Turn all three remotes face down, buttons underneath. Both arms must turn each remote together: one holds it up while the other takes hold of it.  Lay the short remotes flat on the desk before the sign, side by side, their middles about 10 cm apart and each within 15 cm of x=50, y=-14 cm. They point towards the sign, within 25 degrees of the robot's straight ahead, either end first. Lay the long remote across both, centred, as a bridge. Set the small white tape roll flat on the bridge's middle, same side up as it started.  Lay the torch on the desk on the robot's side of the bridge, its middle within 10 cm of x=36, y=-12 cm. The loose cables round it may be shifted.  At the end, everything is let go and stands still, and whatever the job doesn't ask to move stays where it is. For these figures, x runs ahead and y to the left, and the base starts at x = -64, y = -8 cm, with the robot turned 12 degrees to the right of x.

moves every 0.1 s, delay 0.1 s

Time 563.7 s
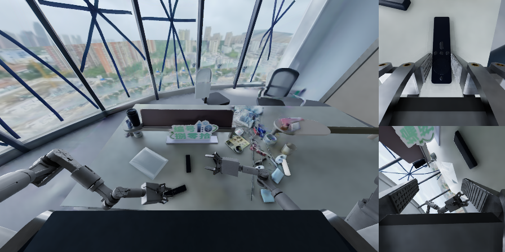C542 R523661339408520533502587451077e616628243 L468698303557580520533500406036e360597309 E500543

L500495500500500500465
L501490501
L503487501
L503486503
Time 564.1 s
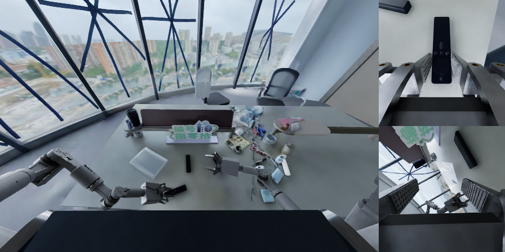C542 R523661339408520533502587451077e616628243 L469695303557580520533500406036e360596309 E500543

L504486504500499499490e498496502
L504488503e497498499
R499500501501500500500 L505490503497498498490
R498500501 L506489504495496496490
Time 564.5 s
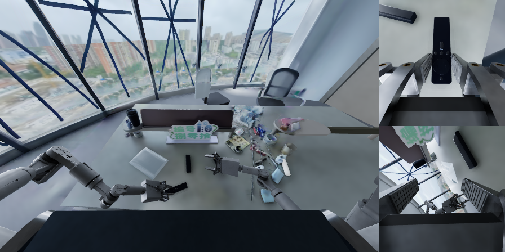C542 R523661339408520533502587452077e616628243 L470690304557580519535497406036e359595310 E500543

R496501501 L506488506493493494490e487500490
R494502502 L506489505492491492490
R494502502501500501500 L505490506491490491490
R494501502 L505490506491491491490
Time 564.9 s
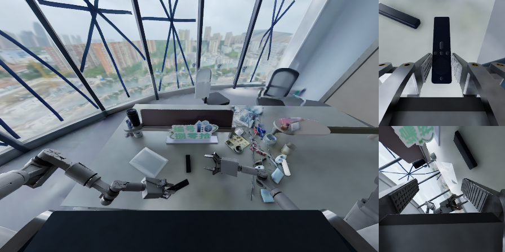C542 R521662340408520533502588452077e615628244 L474685306564575517544482412036e354596306 E500543

R494502502501500501500 L506490507491491492490
R494501502 L507491506490490492490
R494502502501499500500e500500505 L507491507491490491490
R494502502e501500506 L507491506491490491490
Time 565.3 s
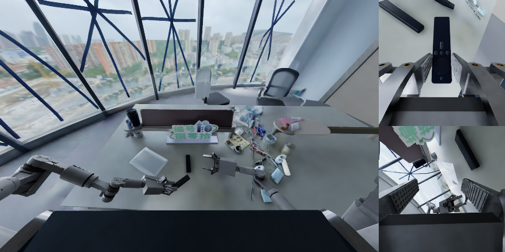C542 R519662340407518533501588453077e613629245 L477681309571569516552464423036e350598299 E500543

R493501502501500500500 L507491506490490492490
R494501502502500501500 L507491507490491491490
R495501502 L508492507491491491490
R495501502 L507493507491490492490
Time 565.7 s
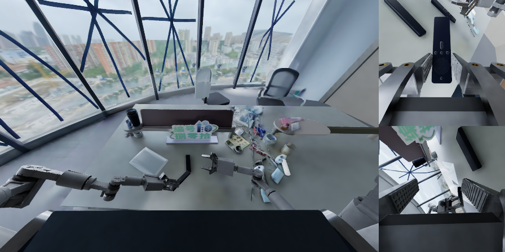C542 R517664341407517533501589455077e612629246 L479678312577562518557447437036e347601290 E500543

R495501502 L508492506491490491490
R494501502e502499505 L508491507491490491490
R495501501501499500500e503499506 L507493507490490491490
R495500501 L508492507490491491490
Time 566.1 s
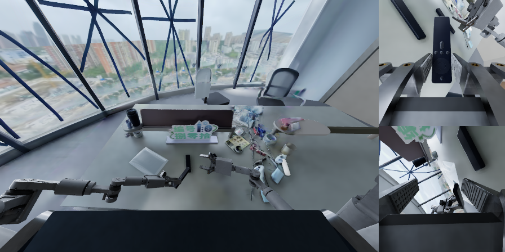C542 R514664341407517532501589455077e611629248 L483674315582554521557432453036e348607281 E500543

R496501502501500500500 L508492507490491491490
R496501502 L508492507491490491490
R496501501501500501500 L509493507491490491490
R496500501 L509493506490490491490
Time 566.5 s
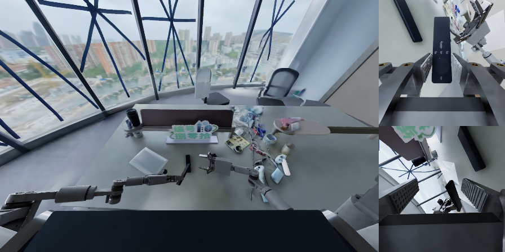C542 R513665342407516532501590456077e611629249 L487671317585546525552420472036e350612272 E500543

R496501501e504499505 L509493507490491492490
R496500501e505499505 L508493507490491491490
R496501500 L508492507491490491490
R497501501 L508493508490490491490
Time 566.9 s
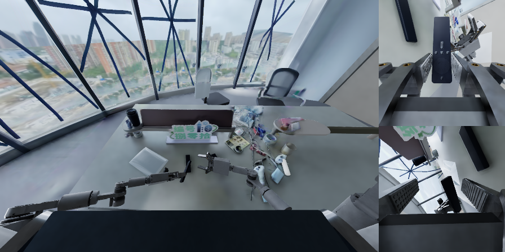C542 R511665342407516532500590456077e610629250 L491668321586540531544411490036e356617263 E500543

R497500501 L509493507490490491490
R497500501 L509493508491490491490
R497500501 L509493507490491491490
R497500501 L508494507490491492490
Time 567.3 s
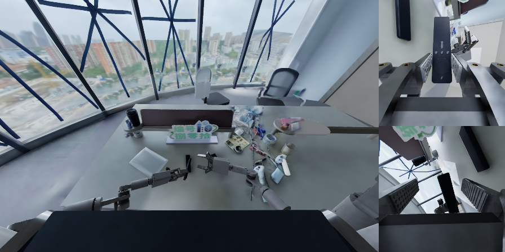C542 R511665343407516532500590456077e610629251 L494666324586533538532406510036e363621253 E500543

R497500501e504499505 L508494507492491492490
R497501501e505499505 L508494506492492492490
R497501500 L507495506492493493490
L504496504496496496490
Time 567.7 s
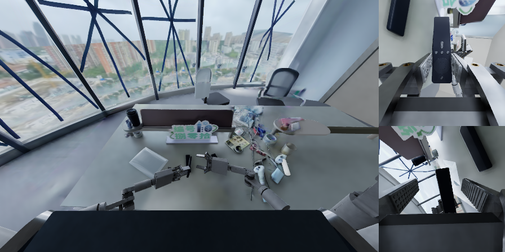C542 R509665343407515532500590456077e611629252 L498663327585529544520405524036e370624246 E500543

R498499501 L503497503497496496490
R498500501 L504497504495494495490
R498500501 L505497504494494495490
R498500501 L504496504495495496490
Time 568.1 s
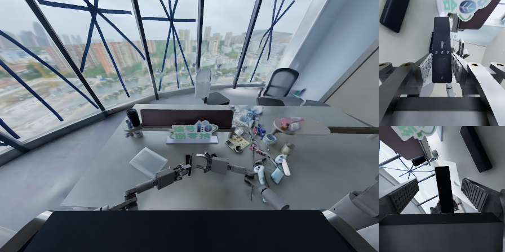C542 R509665344407516532500590456077e610629252 L500663328583527548512406532036e375626242 E500543

L503497503497497497490
R498500500 L503497503497497497490
R498500500 L503498503497497497490
R498500501e505499504 L503498503498497498490
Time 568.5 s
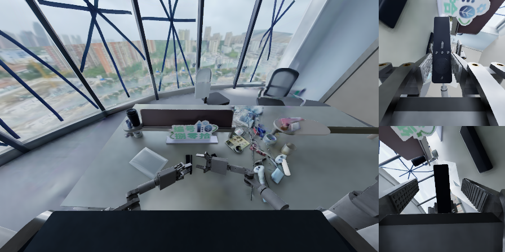C542 R508665344407516532500590456077e610629253 L501661330582525551506407536036e379626239 E500543

Re506498505 L502498503498498498490
R499500500 L502497502497498497490
R498500500 L503497503498498498490
R498500501 L503497503
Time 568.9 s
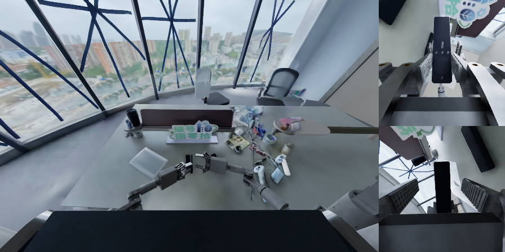C542 R507665344407516532500590456077e611629254 L502661331581525552502408540036e382627238 E500543

R498500501 L503498503499499499490
R498500500 L503498503
R498500500 L503497503499499499490
R498500501 L503497503
